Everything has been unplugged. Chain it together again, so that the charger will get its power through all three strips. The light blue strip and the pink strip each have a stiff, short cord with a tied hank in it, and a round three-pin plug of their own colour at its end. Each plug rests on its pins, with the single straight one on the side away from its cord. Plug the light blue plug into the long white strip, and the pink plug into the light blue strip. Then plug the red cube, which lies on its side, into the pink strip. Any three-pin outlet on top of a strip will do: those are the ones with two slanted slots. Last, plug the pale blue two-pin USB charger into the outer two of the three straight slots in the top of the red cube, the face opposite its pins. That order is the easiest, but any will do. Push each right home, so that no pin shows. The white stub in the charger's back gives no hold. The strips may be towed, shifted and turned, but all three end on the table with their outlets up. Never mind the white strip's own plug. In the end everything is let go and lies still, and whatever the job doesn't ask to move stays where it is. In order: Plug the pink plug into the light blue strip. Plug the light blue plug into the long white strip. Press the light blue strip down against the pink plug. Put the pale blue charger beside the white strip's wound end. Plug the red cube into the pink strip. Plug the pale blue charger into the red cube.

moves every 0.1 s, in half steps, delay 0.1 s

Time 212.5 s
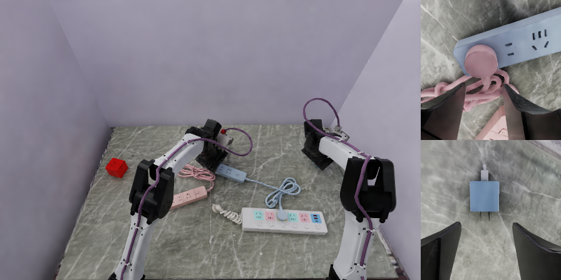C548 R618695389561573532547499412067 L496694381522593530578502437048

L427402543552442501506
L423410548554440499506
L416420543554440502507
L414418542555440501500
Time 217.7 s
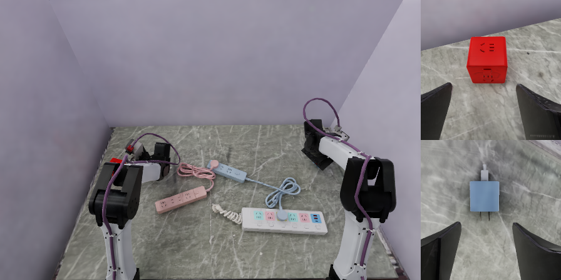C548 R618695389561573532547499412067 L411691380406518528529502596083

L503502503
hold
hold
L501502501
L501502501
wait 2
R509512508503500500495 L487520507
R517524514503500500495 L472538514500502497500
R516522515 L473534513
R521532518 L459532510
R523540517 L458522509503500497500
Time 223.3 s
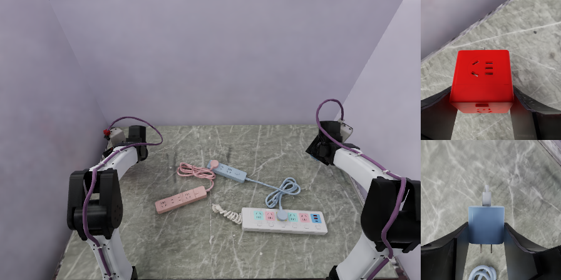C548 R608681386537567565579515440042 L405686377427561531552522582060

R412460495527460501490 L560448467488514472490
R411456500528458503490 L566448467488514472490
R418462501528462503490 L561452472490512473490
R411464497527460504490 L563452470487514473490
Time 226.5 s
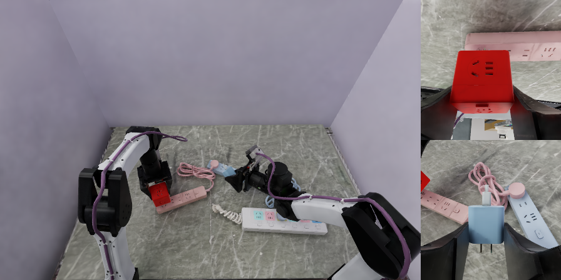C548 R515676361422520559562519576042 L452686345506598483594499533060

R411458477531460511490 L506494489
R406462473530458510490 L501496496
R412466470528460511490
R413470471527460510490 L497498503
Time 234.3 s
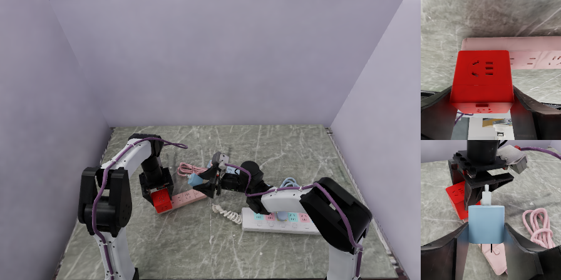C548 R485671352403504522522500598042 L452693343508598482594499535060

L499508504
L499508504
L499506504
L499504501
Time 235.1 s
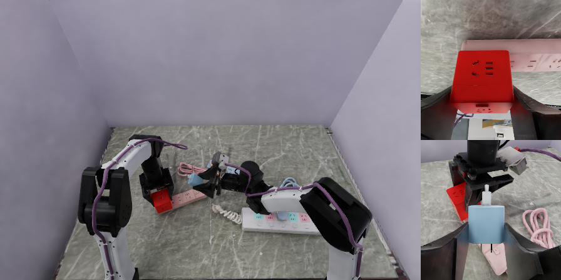C548 R485671352403504522522500598042 L452693343508598482593499536060

L500502506
L502506510503500500490
L502508516506500500490
L500514517507500501490
L499518518507500501490
L499524521509500503490
L497526523509500503490
L496532524509500503490
L493538527509502506490
L493542530509502506490
L492546531509502506490
L490550533510502507490
L489556534510502507490
L488560535511502508490
L486564537511502508490
L486570540511502511490
L500500500500500500490
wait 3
L499500501
L499494501
L499490501
L499486501
L500486503
L500486506
L499486504
L499486504
L500486506
L500486506
L499486504
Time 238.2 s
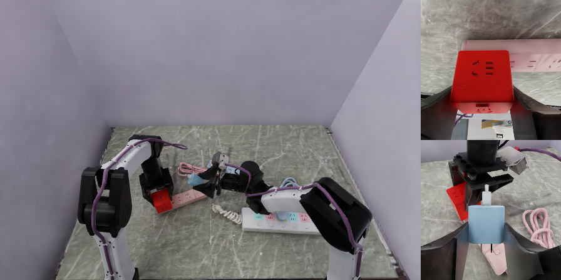C548 R485671352403504522522500598042 L452693343508598483593499536060

L500488503
L500492500
L500496500
hold
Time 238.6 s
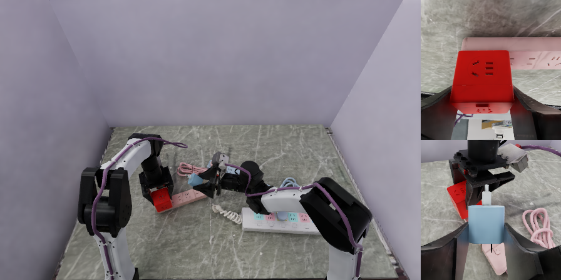C548 R485671352403504522522500598042 L452692344508598483593499536060

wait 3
L500490500
L500482500
L500470500
L500462497
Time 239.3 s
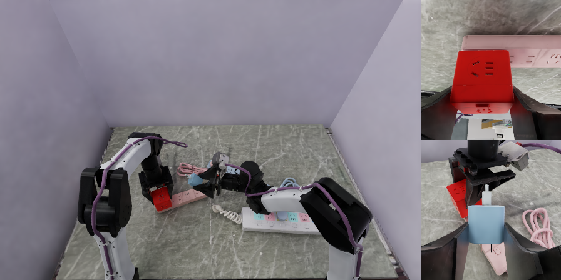C548 R485671352403504522522500598042 L452690344507598483593499536060

L500456497
L499454496
L499466493
L500482489
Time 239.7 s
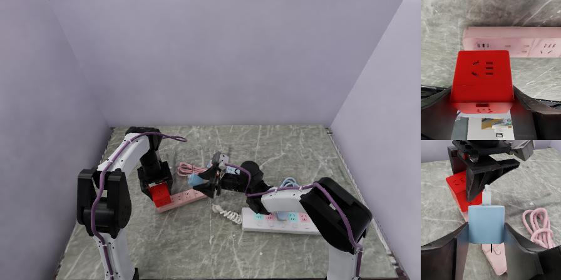C548 R485671352403504522522500598042 L452684345508599485593498536060

L498494487
L498498490
L500498492
L500498494
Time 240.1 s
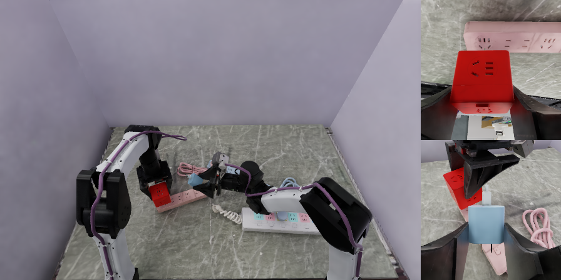C548 R485671352403504522522500598042 L452683345507598484593499536060

L500500494
L500500497
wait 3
L500508497
L499514499
L499520499
L500526500500502500490
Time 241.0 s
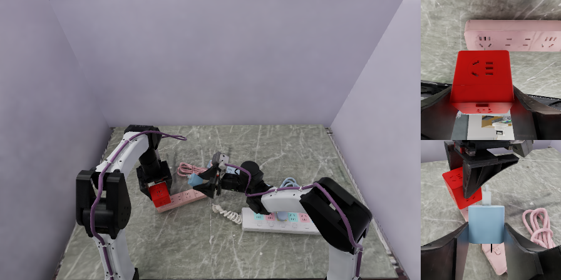C548 R485672352403504522522500598042 L452683344507598483593499536060

L500530503
L500528506501504499490
L501522507
L501518507
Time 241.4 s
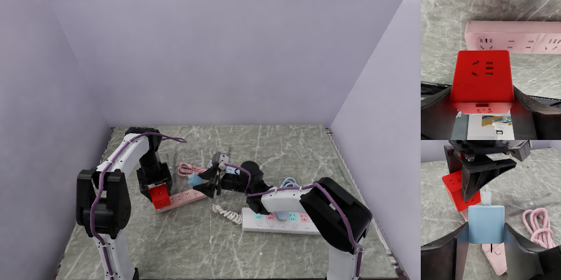C548 R485672352403504522522500598042 L452685344507598483593499536060

L500518506
L499518504
L499518504
L500516503
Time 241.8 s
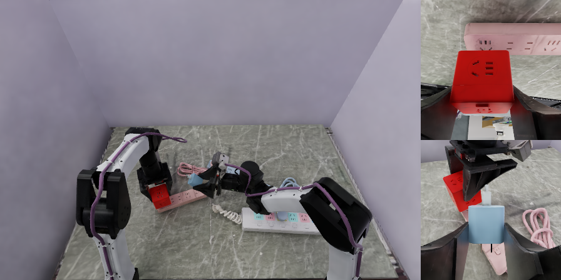C548 R485672352403504522522500598042 L452686344507598483594499535060

L500512503
L500510500
L500508500
L500508497
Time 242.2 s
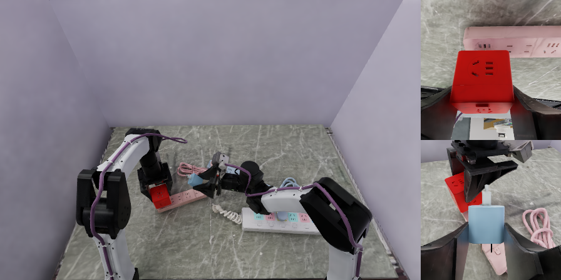C548 R485672352403504522522500598042 L452687344508598484594498534060

L499506499
L500504500
L500504500
hold
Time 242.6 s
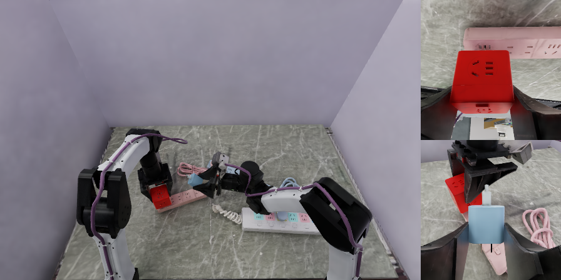C548 R485672352403504522522500598042 L452688344507598483594499534060

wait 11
L500500500
L500502500
L500504500497500500490
L500506497
L500508497
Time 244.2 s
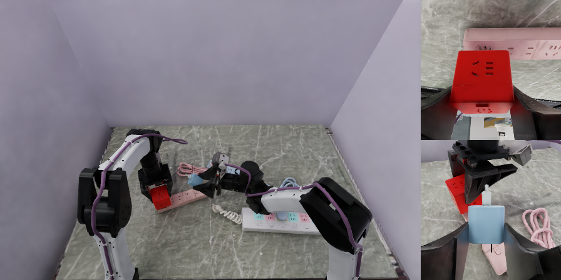C548 R485672352403504522522500598042 L452688344507598482594499534060

L500508497496500501490
L500510497
L500512497
L500512497494500500490
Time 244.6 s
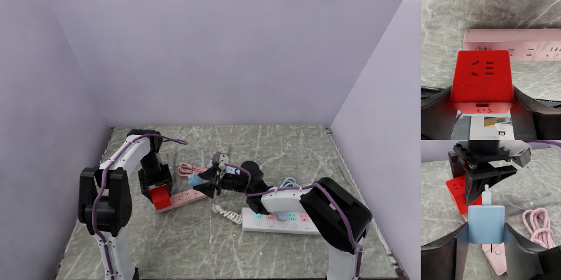C548 R485672352403504522522500598042 L452689344507598481594500534060

L501514499
L501516499
L501518499
L500516500503500500490
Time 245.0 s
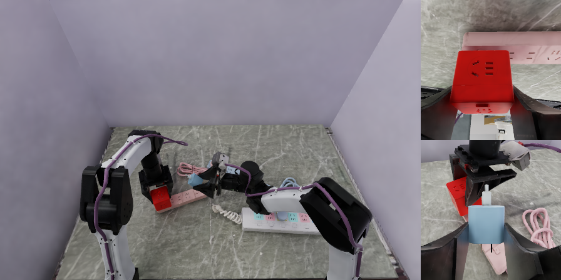C548 R485672352403504522522500598042 L452690344507598480594500534060

L500520500
L500522500506500500490
L500522500506500500490
L501518501506500500490
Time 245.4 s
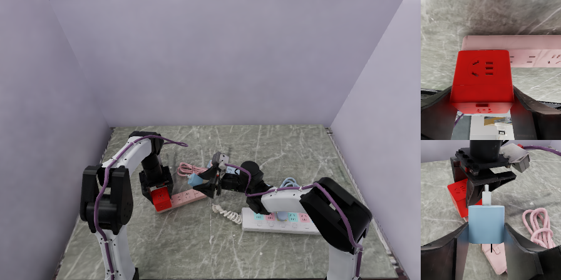C548 R485672352403504522522500598042 L452692344507598480594500534060

L501510501
L501506501
L500506500
L500506500
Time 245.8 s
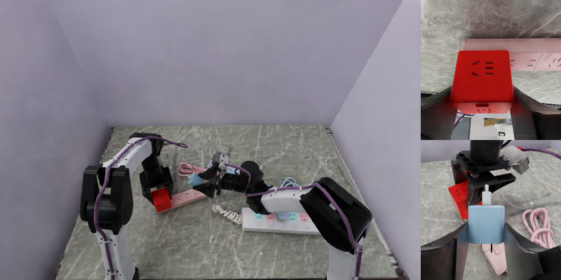C548 R485672352403504522522500598042 L452693344507598481594500534060

L500506500
L501502501
hold
hold
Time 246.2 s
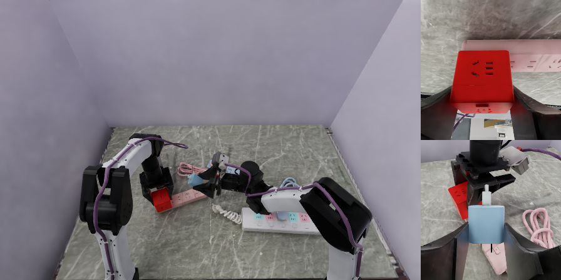C548 R485672352403504522522500598042 L452693344507598482594499534060

hold
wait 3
L501504504503500500490
L502508513506500500490
L502508513506500500490
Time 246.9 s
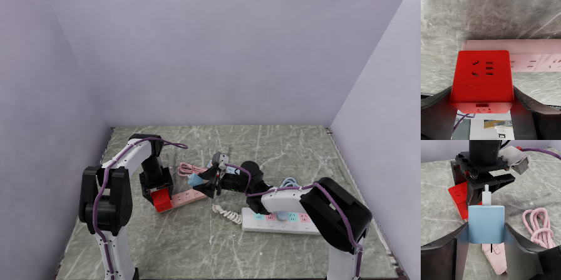C548 R485672352403504522522500598042 L452693344507598483594499534060

L500516517
L497522520506500503490
L497528523506500503490
L495534526507500504490
L493542527509500506490
L493546530509500506490
L490554533509500508490
L489562537509500508490
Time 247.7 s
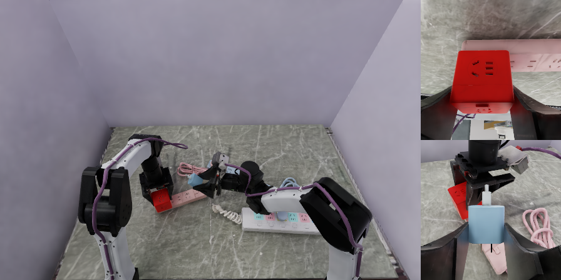C548 R485672352403504522522500598042 L452693344507598483594499534060

L488566538510500510490
L485572541510500510490
L484580543510502513490
L482584544510502513490
L481592548511502514490
L479598550511502514490
L478602551513502515490
L500500500500500500490
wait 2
L499504501
L499500501
L499496501
L499492501
L499486501
L500486503
L500488506
L500488506
L500488506
L500488506
L500488506
L500488506
L500488506
L500492503
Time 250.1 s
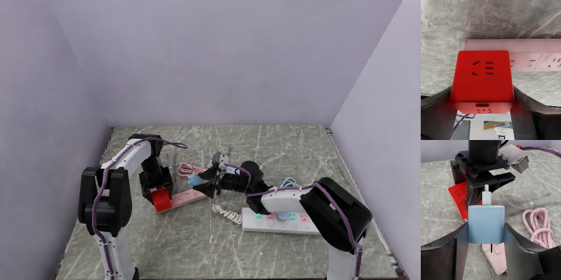C548 R485672352403504522522500598042 L452693344507598484594499534060

L501496501
hold
hold
R528496491 L500494500
R555492481 L499490501
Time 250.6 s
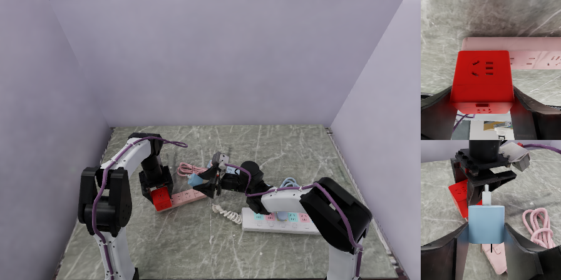C548 R487674351403506522522502598042 L452692345507598484594499534060

R579486471 L499480501
R587458474507500504490 L500474500
R585440474511500508490 L500470500
R580442469513498507490 L501468499
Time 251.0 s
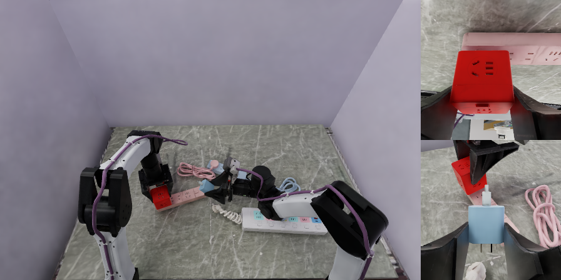C548 R499674347403508524524504597042 L452689345507598484594499534060

R552458475510496504490 L521470501
R525470486509494503490 L540472505
R504480493507496501490 L567480512
R501492496 L581492515
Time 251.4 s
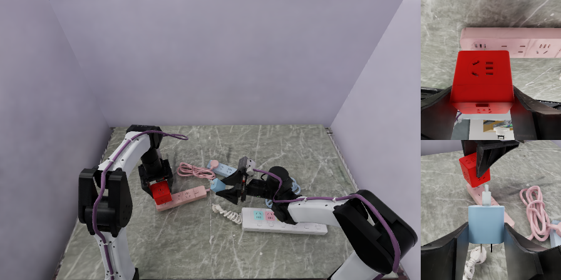C548 R505670345403505523523502597042 L455683348507599488594497533060

R501492496 L577508513492496500490
R503492497 L564520506489494500490
R501492496 L551522505489492500490
R501492496 L545518505490492499490
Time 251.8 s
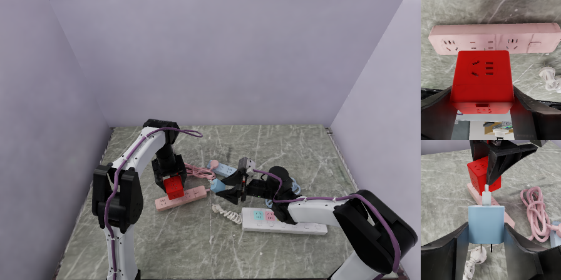C548 R505669345403505523523501597042 L466683351506599488595498532060

R501494499 L540516505493494499490
L537516502493496499490
L533516498491496497490
R500504500 L530518498491496497490
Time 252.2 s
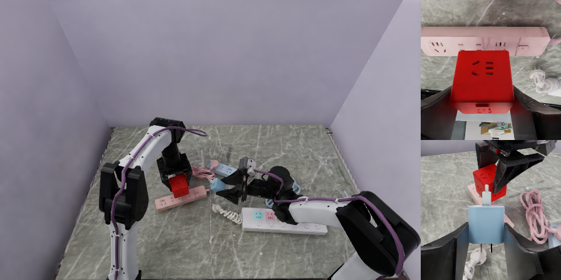C548 R505668344403505522522499597042 L470683353506599488594499533060

L525522497491496497490
L525524497493496499490
L527524498493498499490
L524520498494498497490
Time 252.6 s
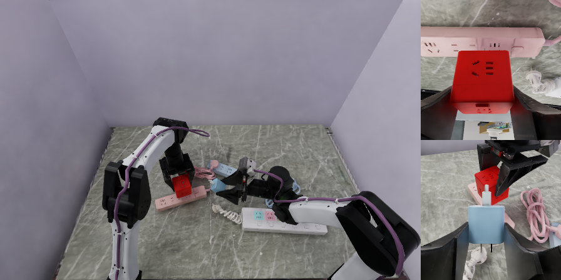C548 R506668344403505522522500597042 L472684353505599487594499534060

L520518500494498497490
L516516498494498497490
L513516498494498497490
L513516498494498497490
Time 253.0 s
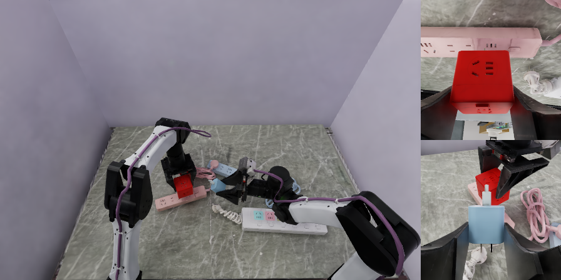C548 R506668344403505522522500597042 L473685354505599487594499534060

L511516497494498497490
L511514497
L510510498
L506504500
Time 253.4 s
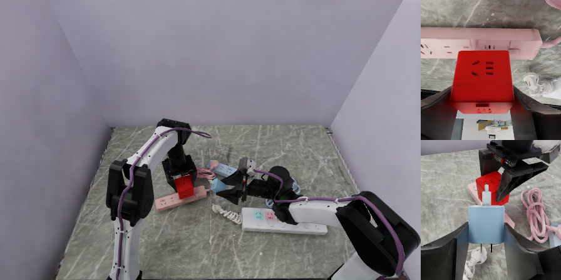C548 R506668344403505522522500597042 L474686353506599484594500535060

hold
hold
hold
hold
hold
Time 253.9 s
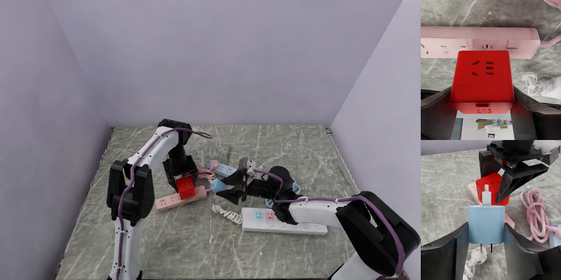C548 R506668344403505522522500597042 L474686353507599484594499535060

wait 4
L503504497499502501490
L506508497497506500490
L504508499
L504508499
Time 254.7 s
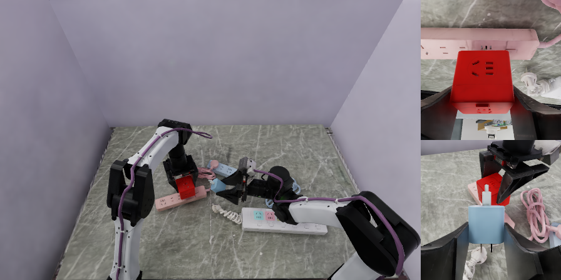C548 R506668344403505522522500597042 L474687353507598484594499535060

L503502500
hold
L503498500
hold
L503498500
hold
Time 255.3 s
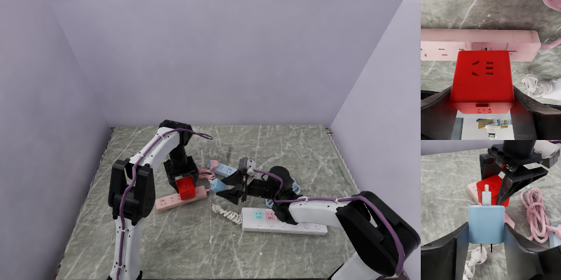C548 R506668344403505522522500597042 L475688353506598483594500534060

hold
hold
hold
hold
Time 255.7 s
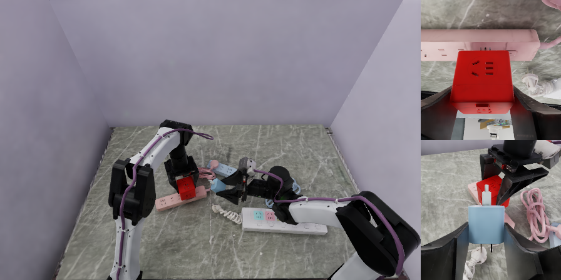C548 R506668344403505522522500597042 L475688353507598484595499533060

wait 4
L499504499
L499506499
L499508499499500501490
L499510499
L500512497496500501490
L500512497
L500512497
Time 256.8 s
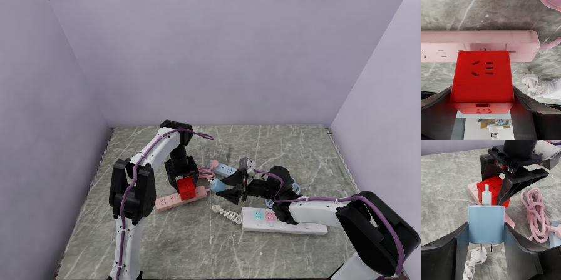C548 R506668344403505522522500597042 L475689353506598482595500533060

L499510499
L499512499499500501490
L499516499
L499518499
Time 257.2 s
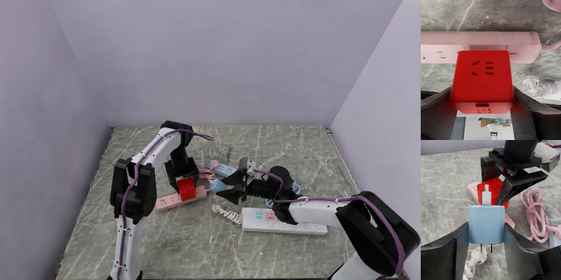C548 R506668344403505522522500597042 L475690353506598482595500533060

L499520499
L499522499503500500490
L499524499
L497526497503500500490
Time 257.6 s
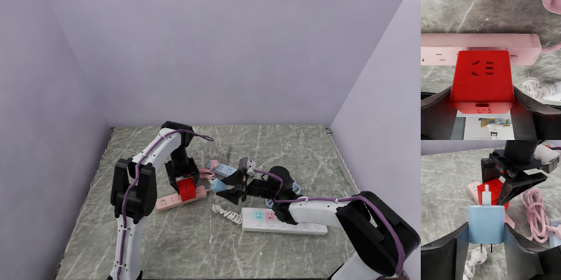C548 R506668344403505522522500597042 L475692353506598482595500533060

L499516501
L499514499
L500500500500500500490
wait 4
L501508507
L502516510506500500490
L503522514
L500530514
L499536516506500503490
L497544517504500504490
L496550518506500506490
L496552518506500506490
L495558520506500506490
L495566523506500506490
L493572524506500508490
